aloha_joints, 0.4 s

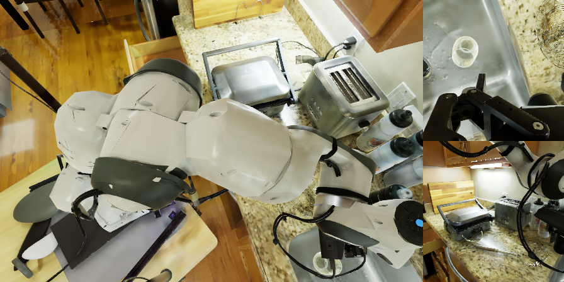R joints -55 26 3 -105 7 137 -15, 421 -531 141, 15 -4 -99, 67 74 7, 84. Camera 90 -339 871, 27 33 -90, 77 -64 0
[-0.965, 0.445, 0.046, -1.828, 0.130, 2.396, -0.265, 1.00]

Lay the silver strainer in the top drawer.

[-0.861, 0.311, 0.009, -1.995, 0.067, 2.415, 0.023, 1.00]
